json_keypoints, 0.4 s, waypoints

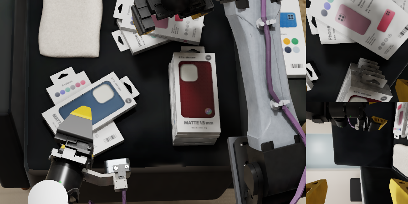R -255 388 220, 37 93 -1, 1 -2 -100, 68. L -76 627 127, 0 2 -100, 96 29 1, 93. Camera -276 10 1229, 13 37 -92, 99 -9 10
{"right": {"points": [-299.8, 276.6, 221.6, -255.5, 388.7, 264.3, -254.7, 387.3, 176.3]}, "left": {"points": [-76.1, 625.1, 246.5, -21.9, 643.6, 126.9, -130.0, 610.9, 126.1]}}

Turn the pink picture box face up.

{"right": {"points": [-300.0, 276.7, 221.6, -255.5, 388.7, 263.7, -254.7, 387.3, 176.9]}, "left": {"points": [-90.8, 654.6, 232.1, -37.1, 687.3, 115.3, -138.8, 638.3, 109.6]}}
